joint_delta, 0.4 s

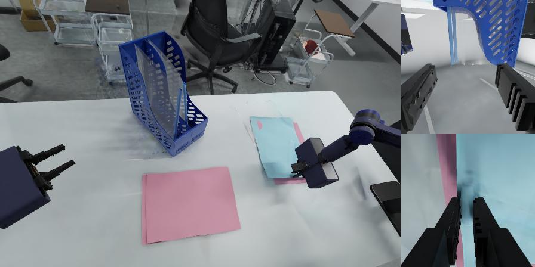R joints -44 2 55 -120 76 70 -44, 396 -560 48, 0 0 -100, 97 -22 0, 8. L joints 46 80 -72 -101 -85 46 -114, 551 157 204, 44 -90 -1, 90 44 0, 44. Base. Head -20 60. Camera 291 -22 671, 47 -30 -83, -29 -94 18

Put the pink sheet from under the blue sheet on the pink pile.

R510513508499498521504492 B500500500
